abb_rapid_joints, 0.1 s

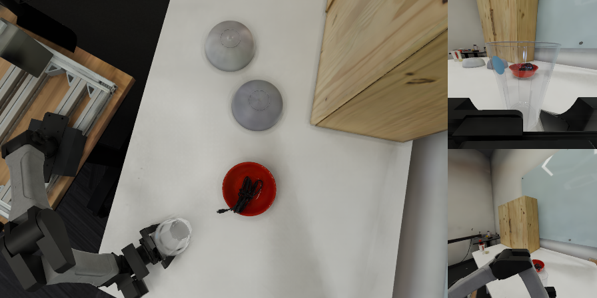R joints -43 151 83 -11 -88 -80, 415 -160 12, 69 72 -4, 72 -69 1, 73. Camera 527 -3 916, -4 14 -99, 97 23 0
MoveAbsJ [-43.3,150.9,82.5,-11.1,-87.5,-80.0], vmax, fine, tool0;
g_MoveTo 73.1;

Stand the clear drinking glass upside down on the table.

MoveAbsJ [-42.4,151.2,83.3,-10.3,-87.2,-78.5], vmax, fine, tool0;
g_MoveTo 73.7;
